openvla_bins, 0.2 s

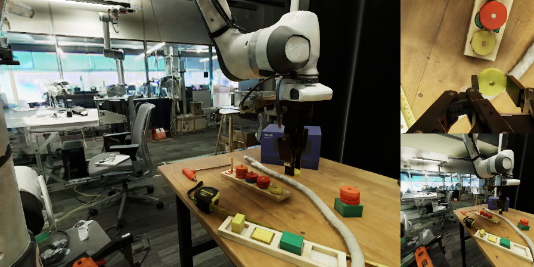R 227 85 542, 4 97 23, 66 -20 73, 35. Camera 290, -3 -98 -21

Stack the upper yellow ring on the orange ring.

158 125 108 128 128 128 0
